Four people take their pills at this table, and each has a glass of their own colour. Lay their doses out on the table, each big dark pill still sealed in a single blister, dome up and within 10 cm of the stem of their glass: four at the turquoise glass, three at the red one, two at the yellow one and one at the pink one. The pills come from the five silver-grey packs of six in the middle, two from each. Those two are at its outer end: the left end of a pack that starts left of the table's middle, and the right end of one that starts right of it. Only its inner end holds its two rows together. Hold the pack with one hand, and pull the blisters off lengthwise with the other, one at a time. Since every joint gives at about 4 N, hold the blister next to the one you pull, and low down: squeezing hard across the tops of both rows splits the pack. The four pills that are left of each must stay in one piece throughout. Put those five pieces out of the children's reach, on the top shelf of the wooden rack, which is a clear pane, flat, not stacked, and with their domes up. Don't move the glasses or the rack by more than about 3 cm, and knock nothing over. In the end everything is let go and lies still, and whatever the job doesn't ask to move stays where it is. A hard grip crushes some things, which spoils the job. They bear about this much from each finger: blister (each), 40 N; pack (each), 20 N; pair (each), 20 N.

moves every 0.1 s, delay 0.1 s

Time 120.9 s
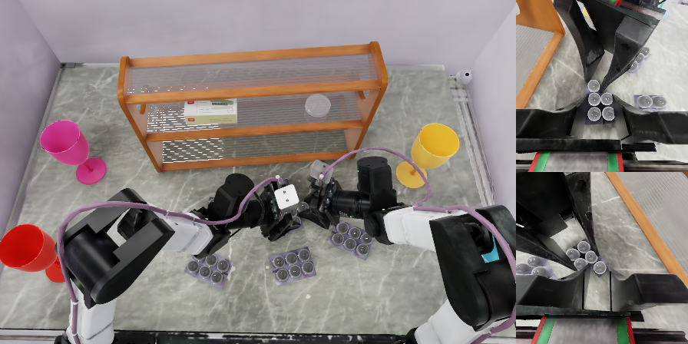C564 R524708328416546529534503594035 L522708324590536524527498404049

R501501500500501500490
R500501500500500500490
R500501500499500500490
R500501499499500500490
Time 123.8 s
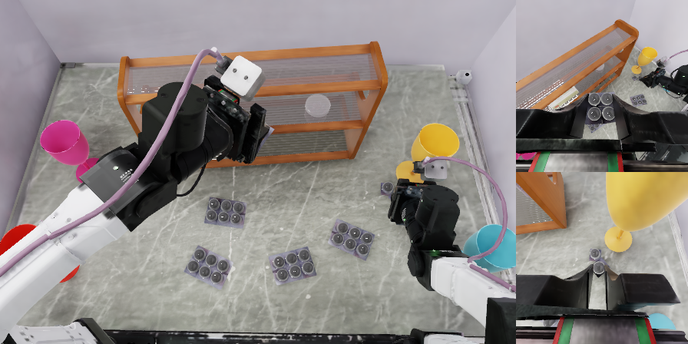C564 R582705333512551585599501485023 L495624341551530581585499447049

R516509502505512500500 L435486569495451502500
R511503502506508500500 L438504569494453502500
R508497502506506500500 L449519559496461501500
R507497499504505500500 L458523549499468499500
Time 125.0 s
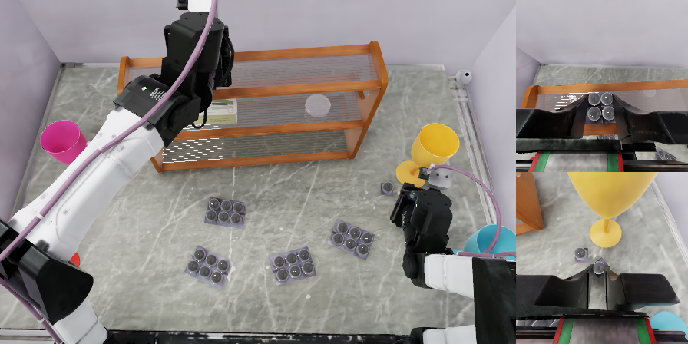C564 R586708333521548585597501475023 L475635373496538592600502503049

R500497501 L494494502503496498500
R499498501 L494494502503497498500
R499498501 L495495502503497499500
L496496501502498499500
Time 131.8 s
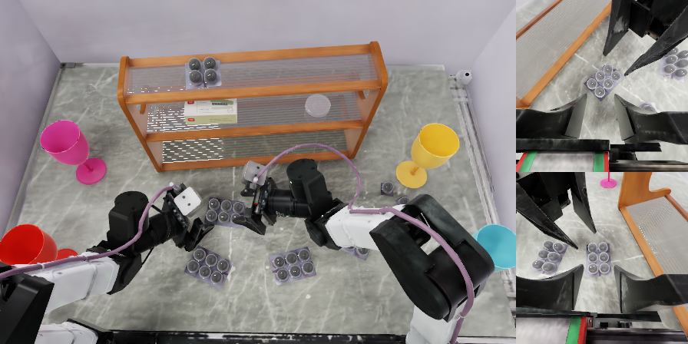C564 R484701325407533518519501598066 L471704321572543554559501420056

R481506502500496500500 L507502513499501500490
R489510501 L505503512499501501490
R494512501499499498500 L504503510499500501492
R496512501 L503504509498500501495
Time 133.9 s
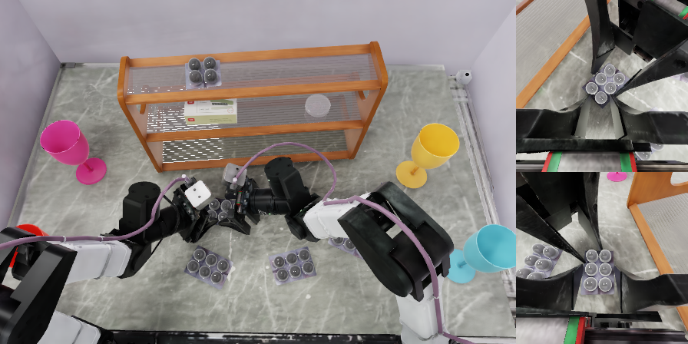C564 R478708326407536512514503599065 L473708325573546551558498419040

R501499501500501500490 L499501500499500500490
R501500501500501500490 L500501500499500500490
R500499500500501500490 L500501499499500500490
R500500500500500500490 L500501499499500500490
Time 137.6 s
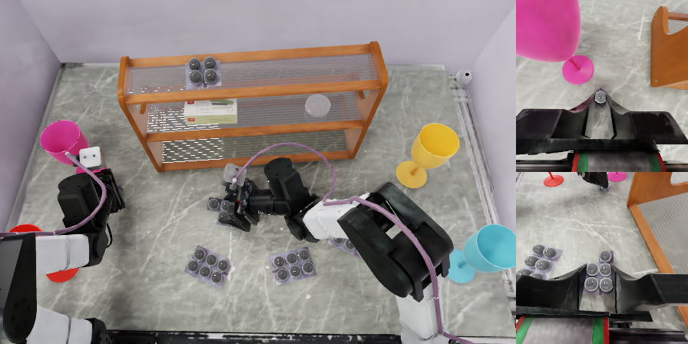C564 R478708326407536512515503599050 L410708341482549585598499521023

L492497500502495501500
L494497500502497501500
L496497501
L499498501
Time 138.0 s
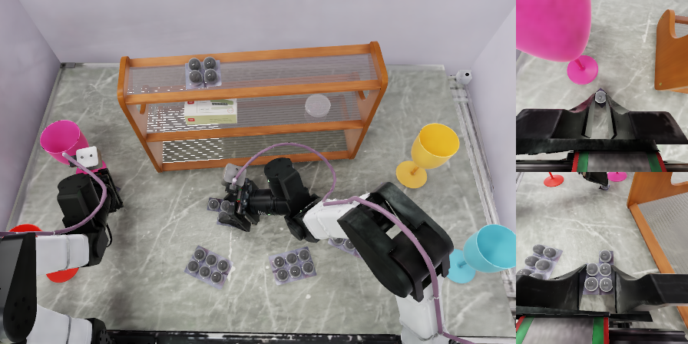C564 R478708326407536512515504599050 L408707341478548585597500525023

hold
hold
L502501499
L502502498
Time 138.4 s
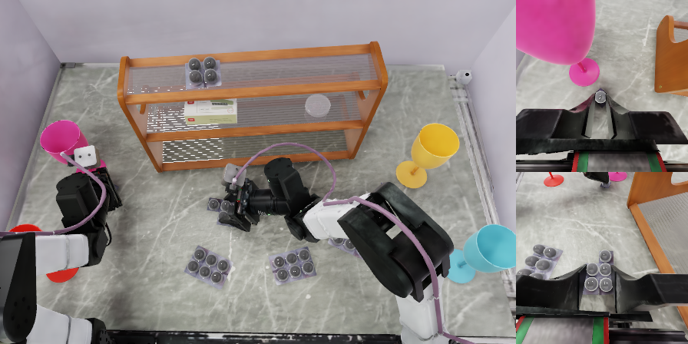C564 R478708326407536512514504599050 L408707341477547585597500526023

L502502498
L502502498
L502501499
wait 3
L500500500500500500514
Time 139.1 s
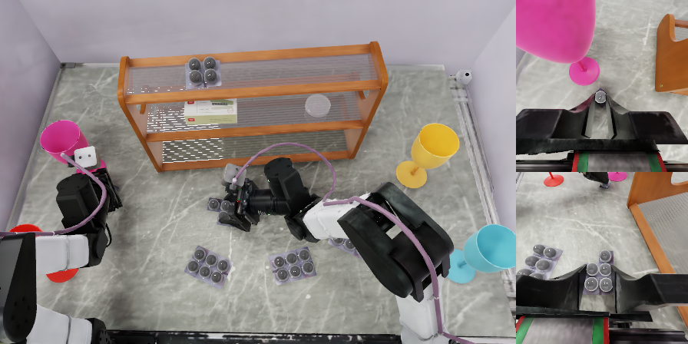C564 R478708326407536512514504599050 L408707341477547585597500526023

L500500500500500500512
L500500500500500500510
hold
hold
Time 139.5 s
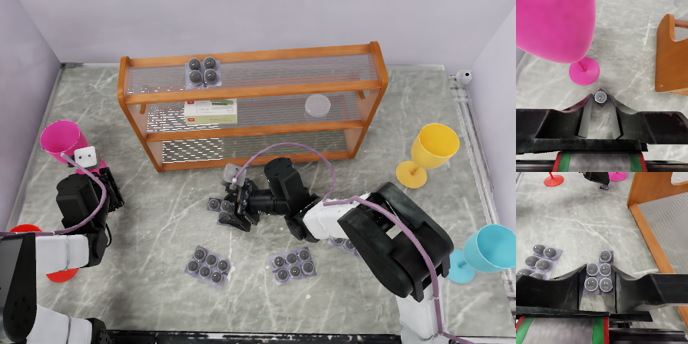C564 R478708326407536512514504599050 L408707341477547585597500526035

hold
L500489499503500500500
L500478499507500501500
L502470495509501501500
L504464492511501501500
L509472489508504501500
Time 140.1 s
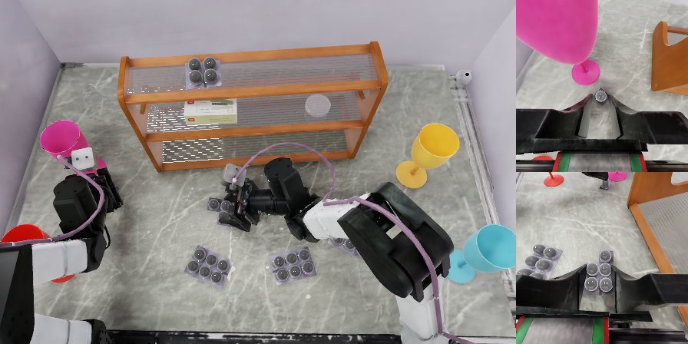C564 R478708326407536512514504599050 L408701340477541588597499526035

L514484487503507501500
L540496489500523501500
L566503492499539502500
L587512492497552503500
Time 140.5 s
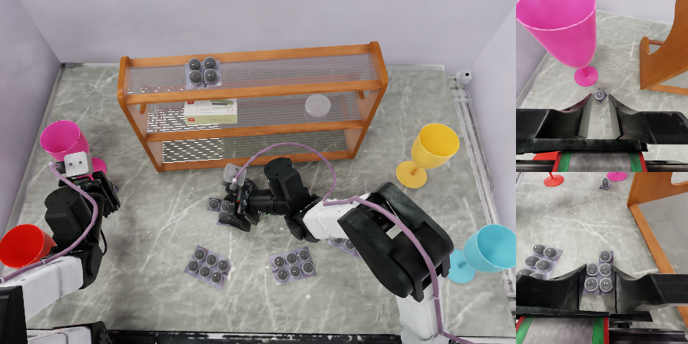C564 R478708326407536512514504599050 L415696336488536593599498514035

L595517492495558504500
L596513486496561505500
L595509480496562505500
L592496479499561505500
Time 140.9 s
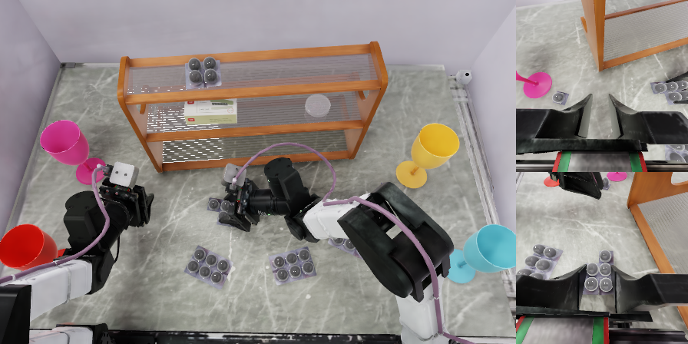C564 R478708326407536512514504599050 L440702332536542583592499461035

L589488480502560503500
L577494486503550503500
L565503491502539502500
L546511496500525501500
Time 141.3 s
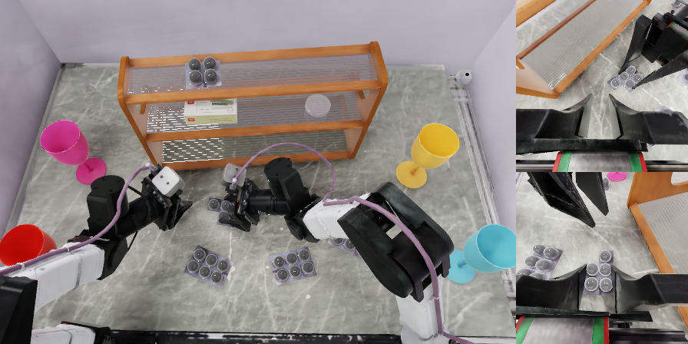C564 R478708326407536512514504599050 L465701329571542556561502421035

L532511502499514500500
L522508505499509500500
L519505508500508500500
L517504509500507500500
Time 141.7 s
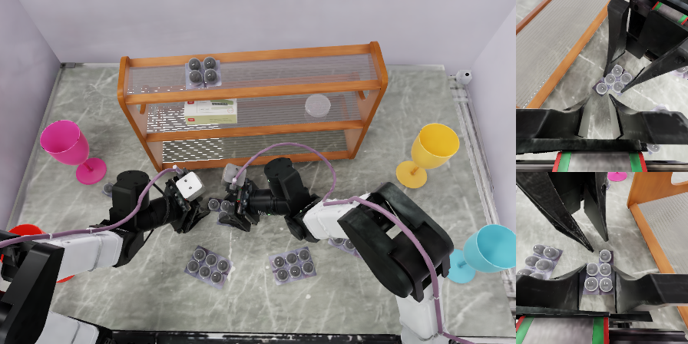C564 R478708326407536512514504599050 L470706329574546548555499416035

L515505508499507500500
L513505506499506500500
L511504505500506499500
L510501502500505499500
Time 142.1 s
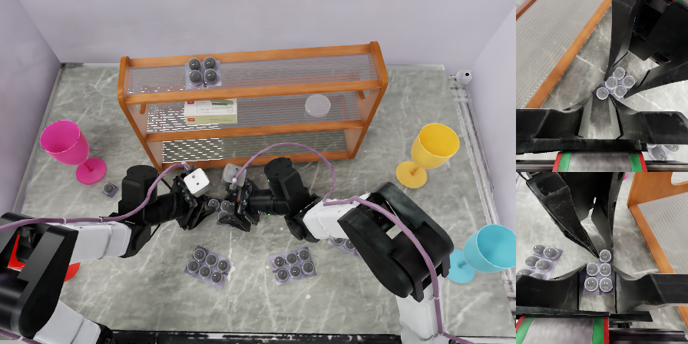C564 R478708326407536512514504599050 L472709331575548546554497416035

L509498501501505499500
L509494502502505499500
L509494502502505499500
L509494502502505499500
L508494501502505499500
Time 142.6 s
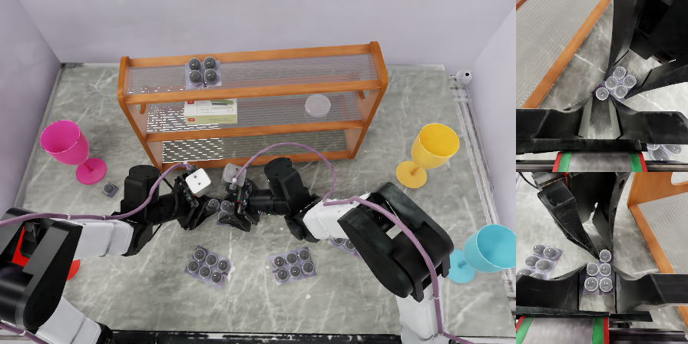C564 R478708326407536512514504599050 L472710331575548546553497416035

L507496500501504499500
L504499498500503499500
L502501497
L501502498
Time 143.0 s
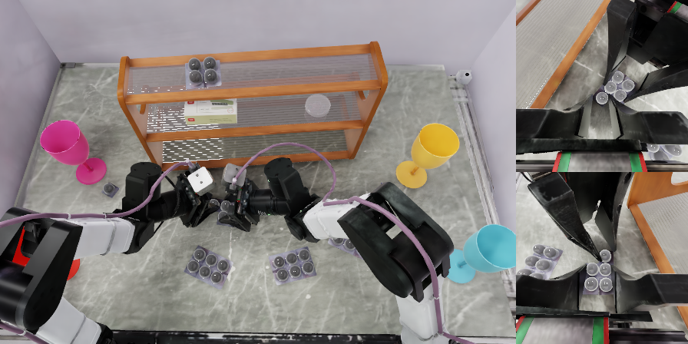C564 R478708326407536512514504599050 L474708332577546544550498414035

L500502499
hold
hold
hold
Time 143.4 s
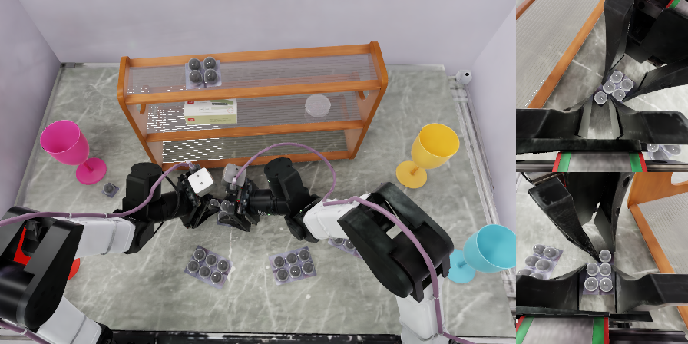C564 R478708326407536512514504599050 L474709331577547543550497413035

hold
L500499500500500500495
L500500500500500500495
L500500500500500500490
L500499501500500500490
L500499501500500500490
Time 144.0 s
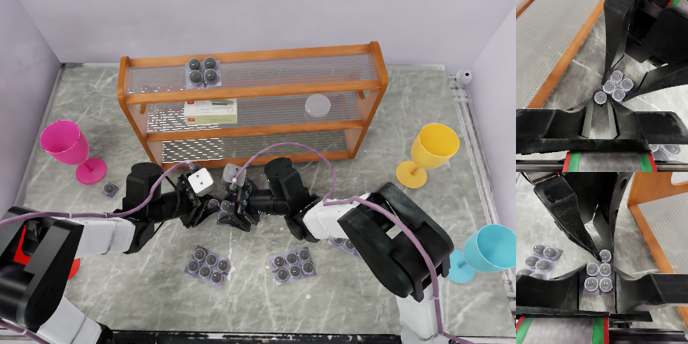C564 R478708326407536512515504599050 L474709331577547543550497413024

L500500500500500500490
L500499500500500500490
L500499500501500500495
L500499500500500500495
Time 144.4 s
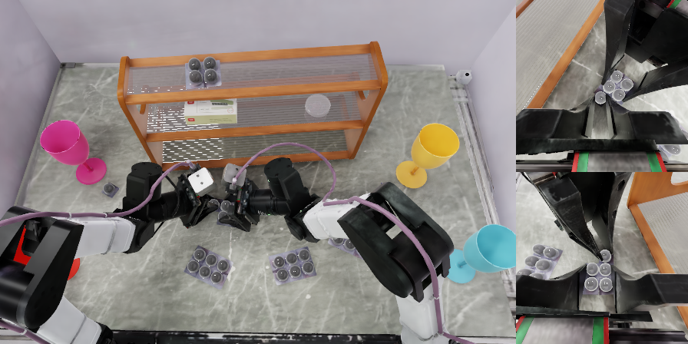C564 R478708326407536512515504599050 L474709331577547543550497413023

L498500499500501500495
L497501498500502500505
L493501498
L490501498
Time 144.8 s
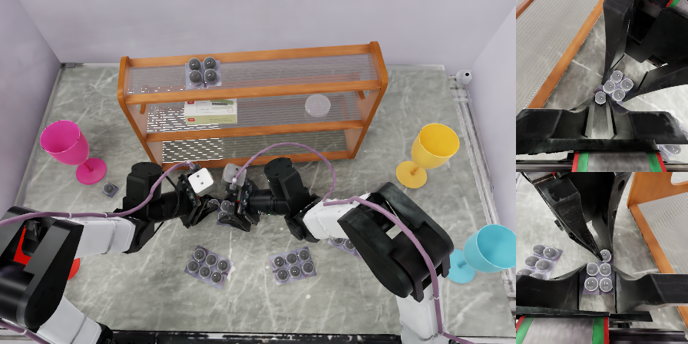C564 R478708326407536512515504599050 L474709331577547542549498413023

L486496498
L482492500
R504494501 L480487502499495501500
R507487501499502498500 L478483504499491502500
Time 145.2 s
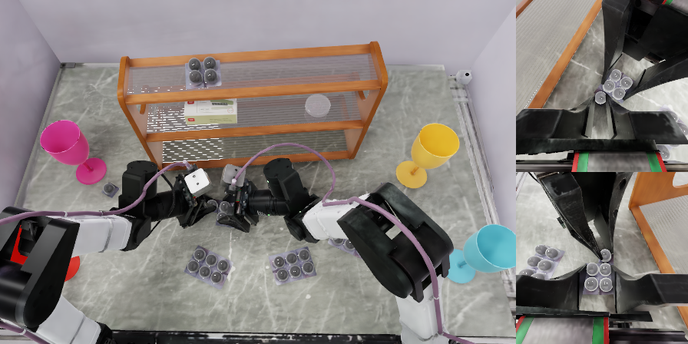C564 R477707325407535511513503599050 L472708331579546540546496411023

R514469501499504498500 L471479503498479503500
R519453500498505498500 L465478501497470505500
R526437500498509498500 L455487498494457505500
R531431501496512497500 L448498495492449505500
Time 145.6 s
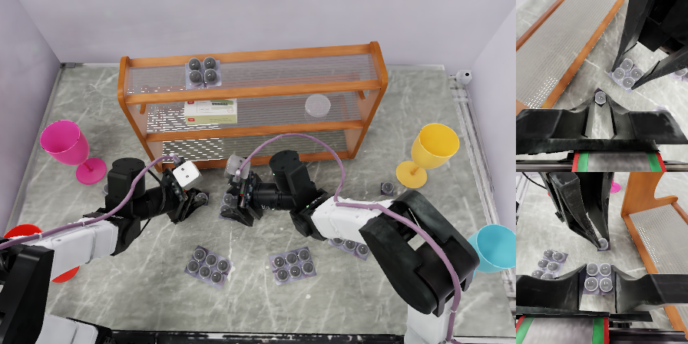C564 R481692327407534518519500598050 L465698332569547555562500422023

R537434501494515496500 L444511494489444504500
R539439502491517494500 L444517492488442504500
R539442507490520494500 L443515492490440503500
R538439511491522495500 L440512492492439503500
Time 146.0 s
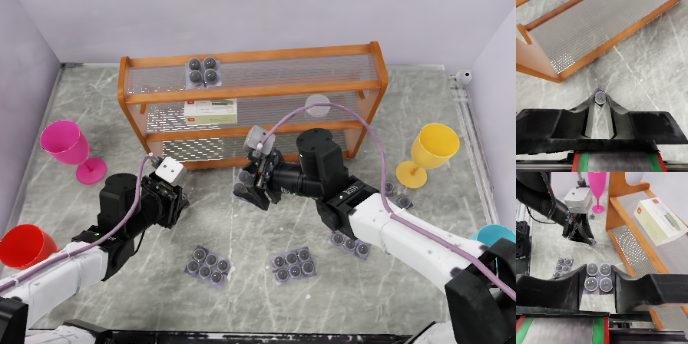C564 R493663329412533535537499593050 L452700330531556577593498464023

R540439515491525496500 L437509489495437502500
R542441518491527496500 L434507486496435501500
R546441525492531497500 L431502483500434502500
R549443530493534498500 L430496482504433503500
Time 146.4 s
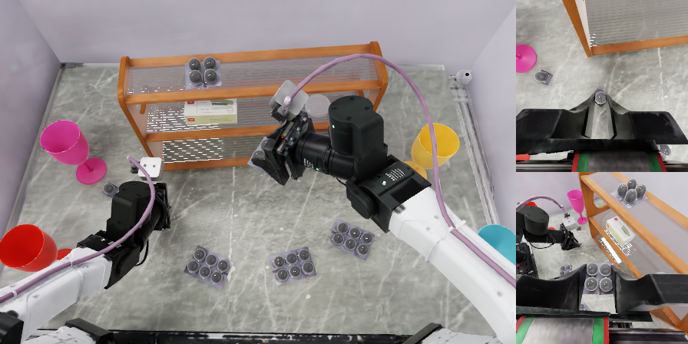C564 R505638335424532556559500581050 L438704326488562577599500516023

R553450540493538499500 L428489481509433505500
R555456548494541499500 L428487478511433508500
R555470561494543499500 L427488473512436512500
R553487572493544498500 L427488469512438515500
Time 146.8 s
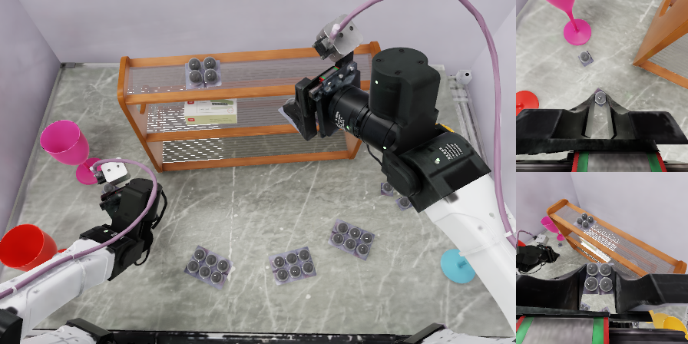C564 R519618346445528579582501557050 L425702324451558564579499561023

R548509579492542498500 L428488468512443518500
R544519579493539499500 L430487468511447520500
R535532567494532500500 L437491471509455521500
R527538555496526500500 L444494473507462521500
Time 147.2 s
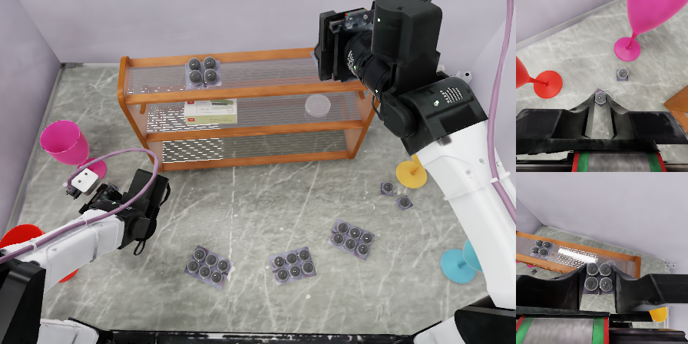C564 R532619369478533592597501523050 L410702320420550534539500592023

R517539537498517500500 L454500479506472519500
R508535528501510501500 L462505485505480517500
R502530518501505501500 L472503488503488514500
R500526514500503500500 L479500490500494512500
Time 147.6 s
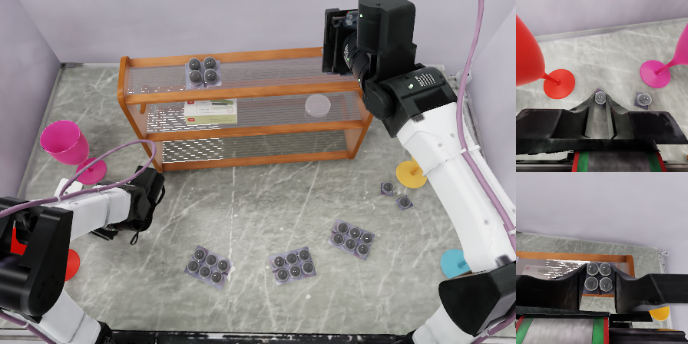C564 R537631376490538592599500511050 L401708316410542514515499599023

R499513511 L484493493500497511500
R498506510 L487493493499498509500
R498506509 L488493493499499509500
R499507509 L488493493498499508500
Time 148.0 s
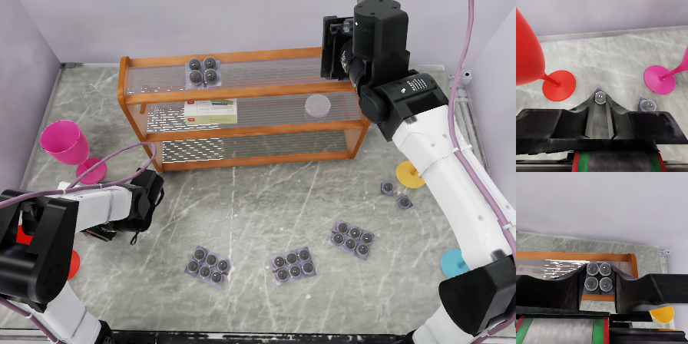C564 R537632376491537593599500510050 L400708316409540514514498599023

R499508508 L488493493498499508500
R499508508 L488493492498499508500
R499509507 L489494493498499508500
R499509506 L492494494498500507500
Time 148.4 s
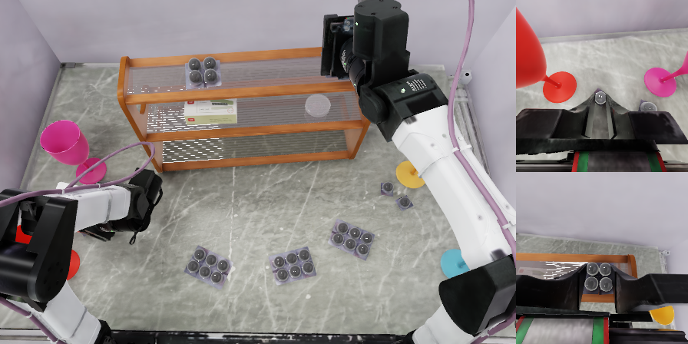C564 R537632377491535593600501509050 L398708316408538512513498599023

R499509504 L495495494498500506500
R499506502 L497496495498500504500
L498497497
hold
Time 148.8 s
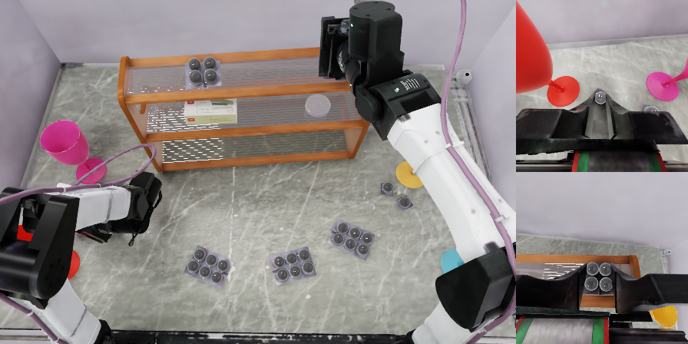C564 R537634378492537593600501508050 L397707315406533512513500599023

hold
hold
R500498499
hold
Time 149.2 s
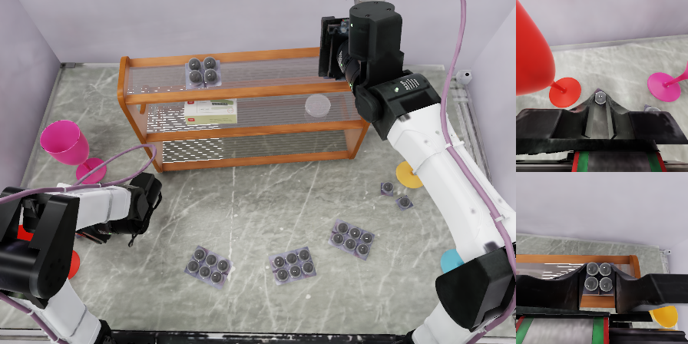C564 R537634378492537593600501508050 L397706314406533512513501599023

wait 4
R500498500500500500515 L501501501501500499514
R500498500500500500515 L501501501501500499512
R500498500500500500512 L501501501501500499510
hold
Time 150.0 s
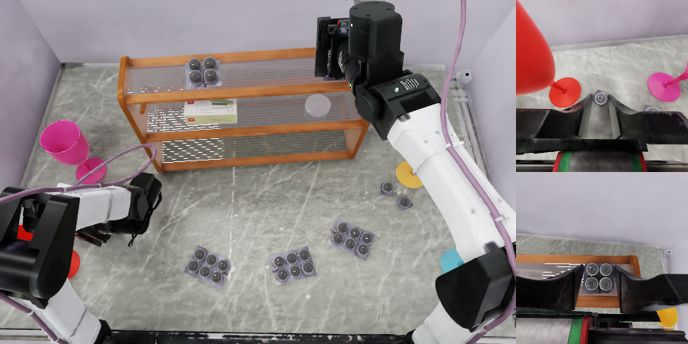C564 R537634378492537593600501508064 L397706314406533512513501599035

hold
hold
R500486498503500502500 L501492499502500499500
R501473496506500503500 L501482498504500498500
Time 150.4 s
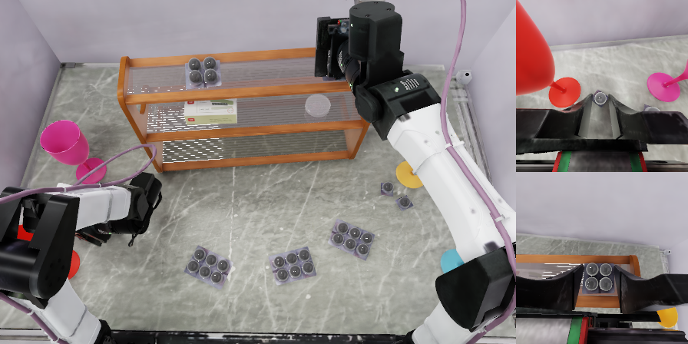C564 R537634378492537593600501508064 L397706315406533512513500599035

R502459491509500504500 L504474496506501498500
R504445485511500505500 L507469495507501497500
R506445474512501505500 L516475496504506496500
R508450466511501505500 L525483499501511496500
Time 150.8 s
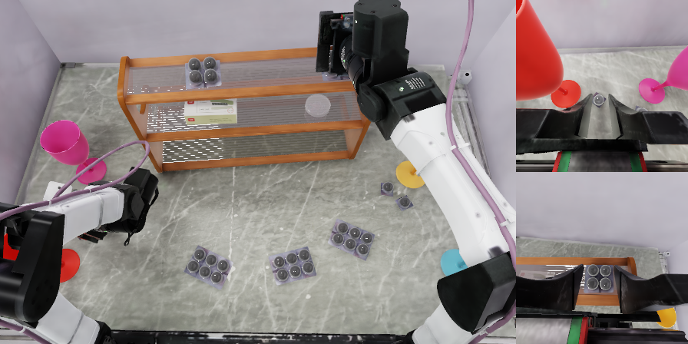C564 R537626377491531595600503508064 L398698315407533515513492599035

R507476449506501504500 L546491501498526495500
R501505437501499502500 L561495501496539494500
R492537433496494500500 L572499501494549494500
R488551436495489498500 L576500507494553494500
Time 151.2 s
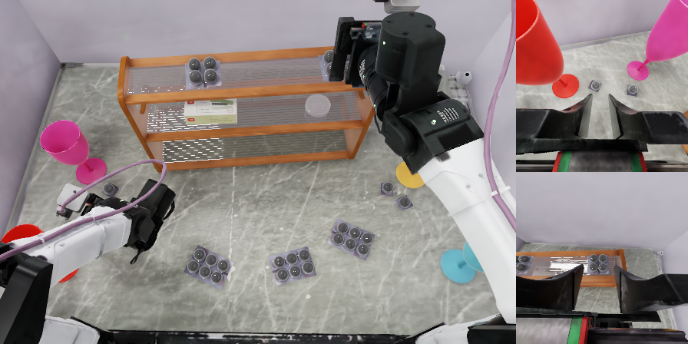C564 R539623359490527596599505509064 L413696313418537544545492589035

R488559442495484498500 L578503511494555496500
R487561446495480498500 L581506509493556498500
R485562450496476499500 L585505507494558500500
R483563451497472498500 L589502505495560501500
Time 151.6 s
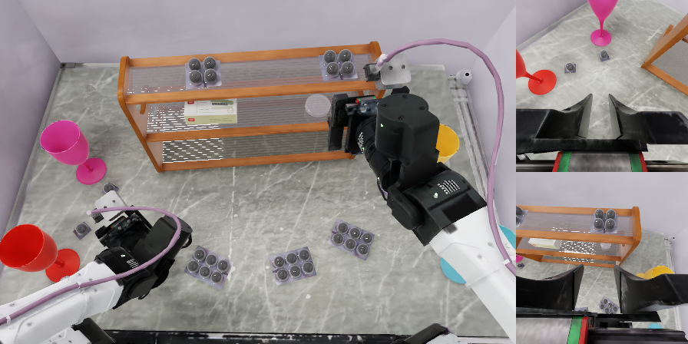C564 R539643341479536591598504521064 L434698312453544577584496554035

R483565453499472498500 L592498501498562501500
R485566455500473497500 L595495496501563500500
R487559462501477498500 L597489490505564499500
R489551469502480498500 L599485485507565498500
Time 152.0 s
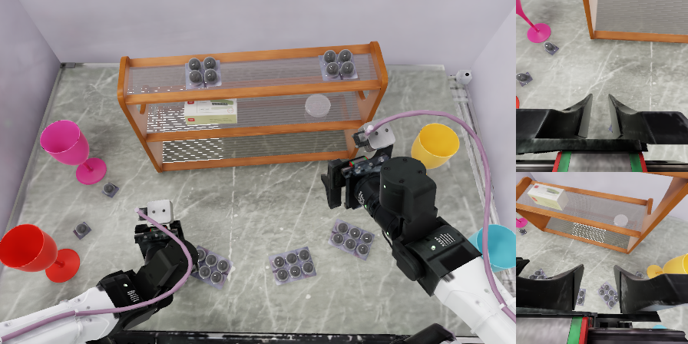C564 R537667325461542582591504541064 L457701309501548588600500499035

R491534479502485499500 L598480480510565495500
R494524485502489500500 L596476475512564493500
R495511491503492500500 L593477471513563491500
R495505494503494500500 L591476467513563490500
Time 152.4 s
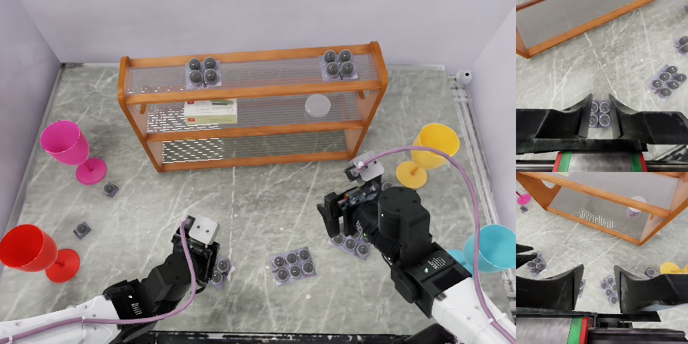C564 R536676320454542578587505549064 L479700303548546575584500446035

R496503496502495499500 L588477467513560488500
R496504497501495499500 L586476468513557485500
R497505497501496499500 L577475477512546484500
R497505497501496499500 L568474486512536483500
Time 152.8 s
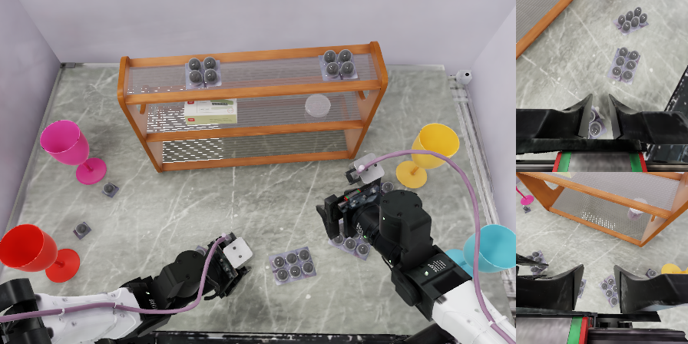C564 R535675320453541578586505550064 L497705294578545543549499413035

R498506497501496499500 L550474493510523484500
R499505498 L536478497508515487500
R499502499 L526477497507510489500
L522475498506508489500
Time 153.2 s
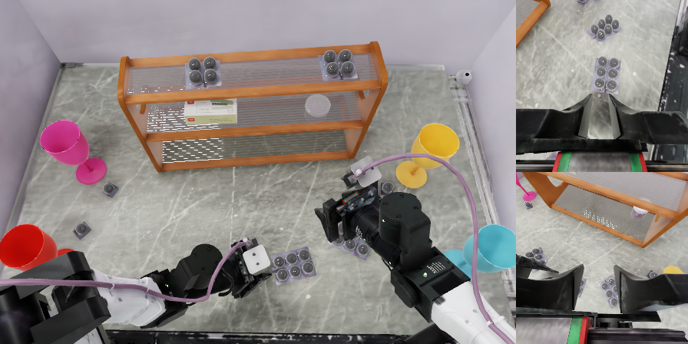C564 R535677319450541576585503553064 L505707293585541533537498407035

L520475498506507490500
L519476498506507490500
L518478498505507491500
L518478498505507491500
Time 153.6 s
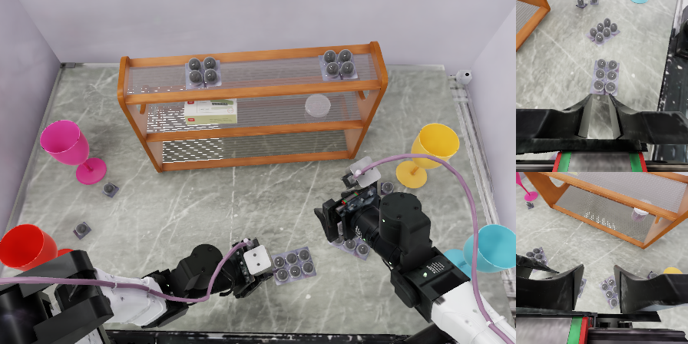C564 R535677319450540576584503554064 L506705293586539533536498407035

L516481499505506492500
L511486499504504494500
L505493499502502497500
L501497500
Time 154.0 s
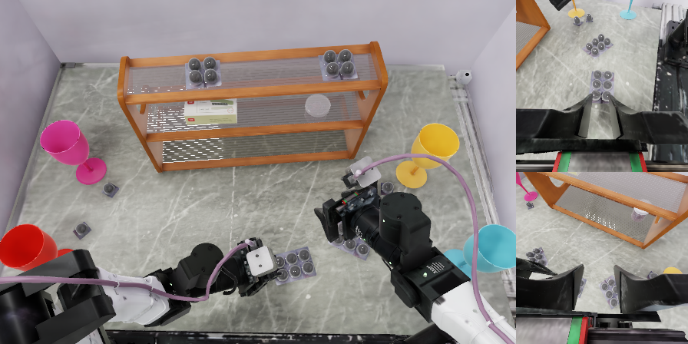C564 R535677319450540576584503554064 L510701293590531529531499405035

hold
hold
hold
L508501502500502501535
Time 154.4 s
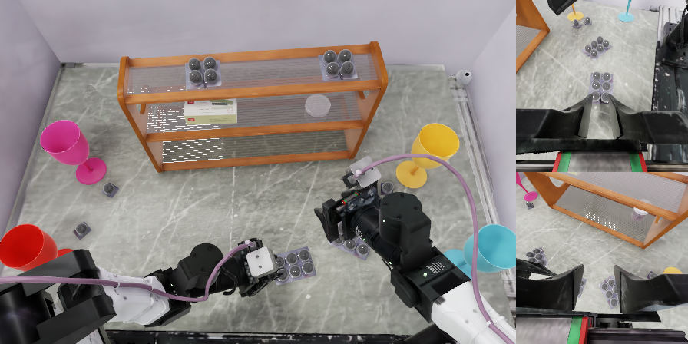C564 R535677319450540576584503554064 L510700292591531529531499405035

L516502504501505501535
L523505506500506502524
L522511504499506503500
L515513501498504504500
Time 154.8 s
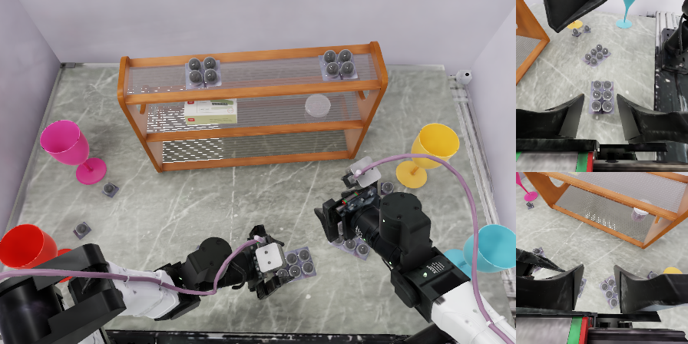C564 R535677319450540576584503554064 L517699295592528526527501404069

L508518499497503505500
L503520498496501505500
L501521498496501505500
L500520498496500505500
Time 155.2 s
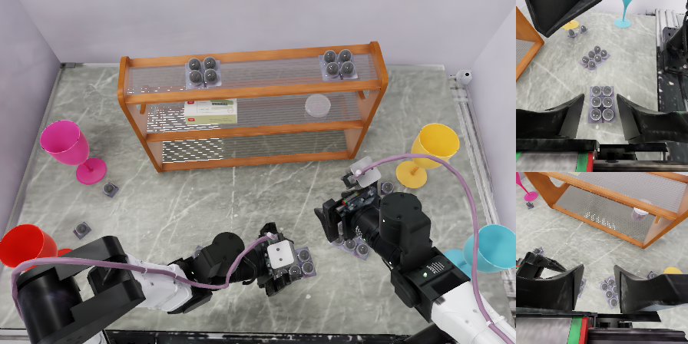C564 R535677319450540576584503554064 L520702296592531524525501403069

L500516499497500504500
L500514499497500504500
L499515499497500504500
L498515499497500504500
